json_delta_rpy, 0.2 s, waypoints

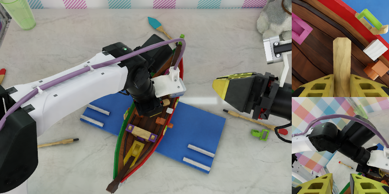R 241 -118 324, 41 89 -18, 60 -41 -69, 19. L 312 3 87, 8 -23 -97, -95 -33 0, 17. Camera 12 2 714, 46 3 -89, 1 -100 -2

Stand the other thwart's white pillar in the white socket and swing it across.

{"right": {"position": {"x": 0.1, "y": 0.0, "z": -0.2}, "rotation": {"roll": 0.0, "pitch": 0.1, "yaw": 0.0}}, "left": {"grip": 0.00}}
